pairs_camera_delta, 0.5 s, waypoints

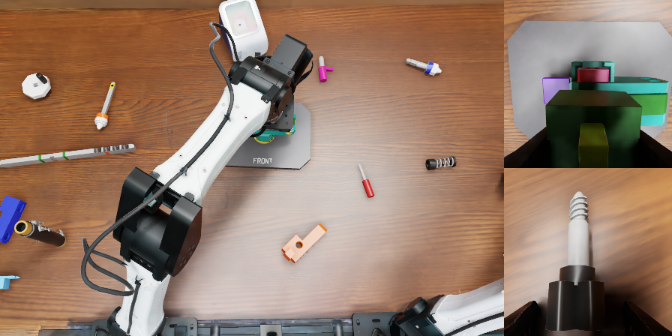R 595 3 924, 23 -26 94, 92 39 -12, 57. L 26 -99 847, 1 6 100, 100 4 -1, 46. Camera 896, 0 -31 -95

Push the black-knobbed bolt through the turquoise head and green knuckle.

R: position x=+3 y=-8 z=+5 rotation rx=+0.2 ry=+0.5 rz=-0.1 grip=+1 | L: position x=+0 y=+0 z=+0 grip=-46
